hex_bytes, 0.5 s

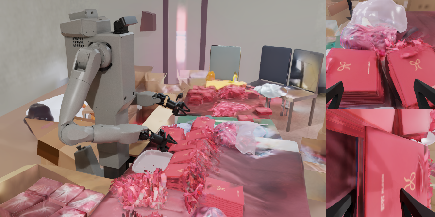R 65 870 1695, 87 48 11, 49 -86 -14, 56. L 164 745 1962, 87 36 -32, -34 0 -94, 89. Camera 925, 0 34 94, 100 0 0

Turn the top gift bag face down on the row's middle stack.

8B0A46699800800800622800800800800800800022
